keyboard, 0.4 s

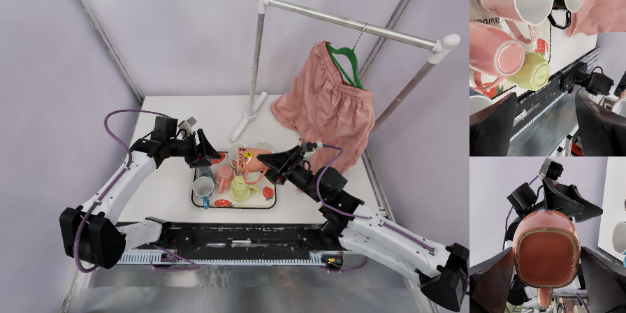R 68 563 298, -73 -3 68, 2 100 6, 71. L -97 648 357, 74 61 30, 64 -77 -1, 60. Camera 856, -2 87 49, 100 3 0

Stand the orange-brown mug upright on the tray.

R> x41 L> a14 r16 s27 k1 l17
